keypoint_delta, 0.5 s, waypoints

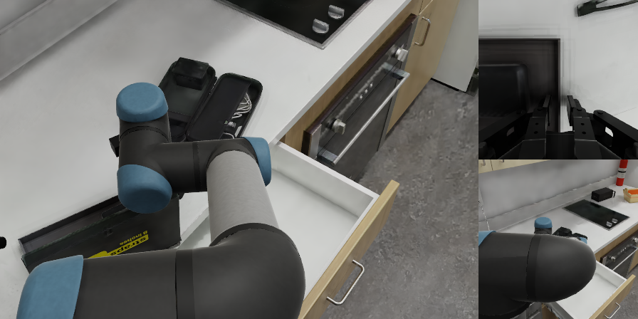R -147 927 640, 1 100 0, 86 0 51, 20. Camera 952, 0 77 64, 100 0 0

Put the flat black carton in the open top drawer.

R500502500517500510482500489
